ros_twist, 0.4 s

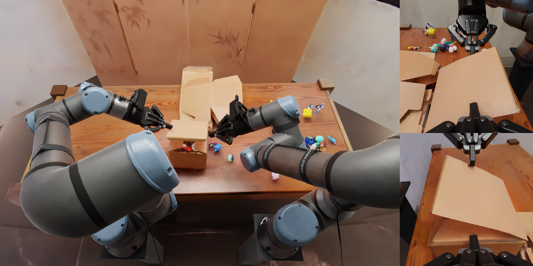R 335 -39 177, 3 79 -61, 100 -6 -4, 1. L 351 125 210, -6 -84 -54, -100 5 3, 0. Camera -159 7 983, 53 0 -85, 1 -100 0

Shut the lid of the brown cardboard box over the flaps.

right_twist: {linear: {x: -0.002, y: -0.039, z: 0.025}, angular: {x: -0.01, y: 0.01, z: 0.00}}
right_gripper: {position: 0.040}
left_twist: {linear: {x: -0.022, y: 0.000, z: -0.053}, angular: {x: 0.00, y: 0.00, z: 0.00}}
left_gripper: {position: 0.000}
